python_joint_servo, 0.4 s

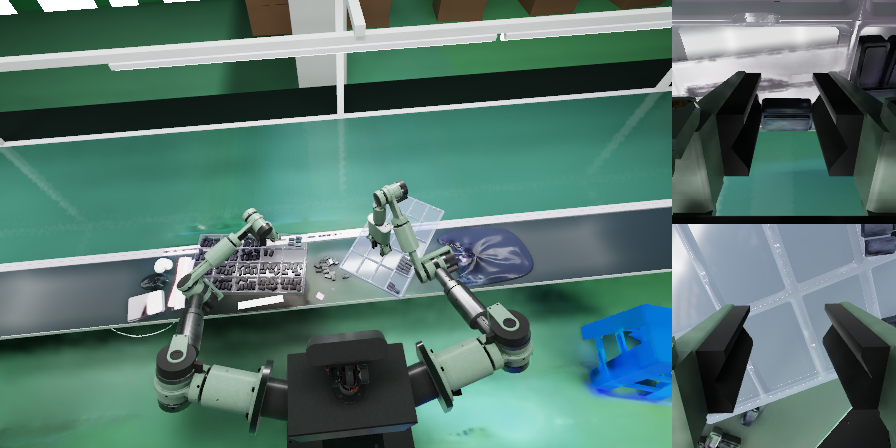R joints 159 -93 -90 -67 8 134 78, 514 -189 126, -1 -7 -100, -82 -56 4, 37. L joints 27 75 -42 -68 -46 88 135, 664 274 46, 29 -3 -96, 11 99 0, 25. Camera -186 23 1361, 56 -3 -83, -10 -100 -3
right.servo_j([2.783, -1.617, -1.568, -1.163, 0.137, 2.346, 1.357])
right.gripper.move(0.037)
left.servo_j([0.463, 1.302, -0.727, -1.182, -0.811, 1.531, 2.356])
left.gripper.move(0.025)

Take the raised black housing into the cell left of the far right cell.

right.servo_j([2.775, -1.615, -1.570, -1.170, 0.141, 2.349, 1.354])
right.gripper.move(0.038)
left.servo_j([0.478, 1.283, -0.740, -1.199, -0.815, 1.520, 2.369])
left.gripper.move(0.021)
